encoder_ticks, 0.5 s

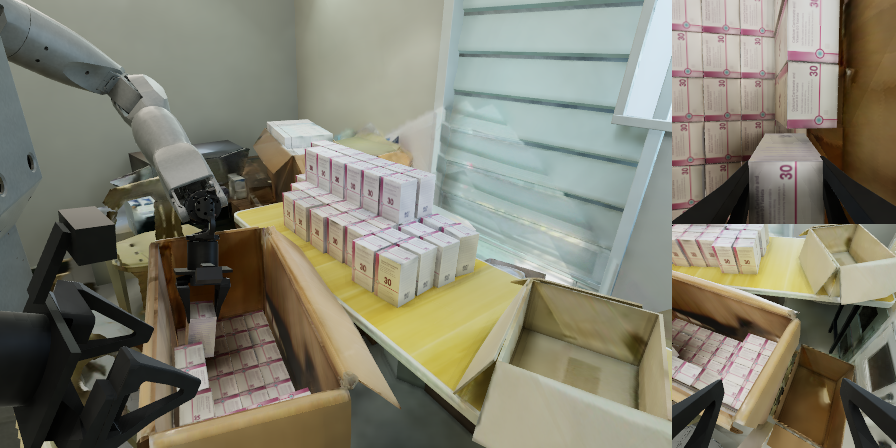R joints 42 -25 -39 132 -20 -37 44, 350 -405 220, 76 37 -53, 44 -90 -1, 89. L joints 51 42 -96 -105 39 47 23, 362 2 -26, -12 -39 -91, -98 -9 17, 49. Camera 407 -699 457, 28 87 -40, 95 -30 0
2532,1768,1605,3551,1816,1627,2550,89,2628,2528,957,852,2490,2579,2306,49

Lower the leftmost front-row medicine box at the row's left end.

2532,1768,1605,3551,1816,1627,2550,89,2604,2522,968,860,2472,2577,2311,43
